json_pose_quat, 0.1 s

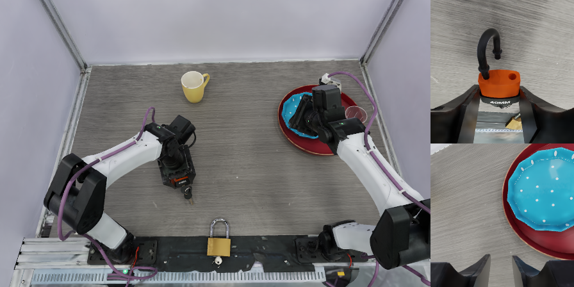R 342 -221 170, 73 10 -67, -17 -93 -32, 30. L 204 133 57, 9 -7 -99, 27 -96 9, 48. Camera -173 7 954, 49 2 -87, -1 -100 -3
{"right": {"position": [0.342, -0.221, 0.170], "rotation": [0.118, -0.904, 0.142, -0.386], "gripper": 0.030}, "left": {"position": [0.204, 0.133, 0.057], "rotation": [0.039, 0.989, 0.138, 0.042], "gripper": 0.048}}

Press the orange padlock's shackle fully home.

{"right": {"position": [0.346, -0.196, 0.192], "rotation": [0.140, -0.872, 0.083, -0.462]}, "left": {"position": [0.211, 0.136, 0.087], "rotation": [0.039, 0.985, 0.081, 0.150], "gripper": 0.003}}
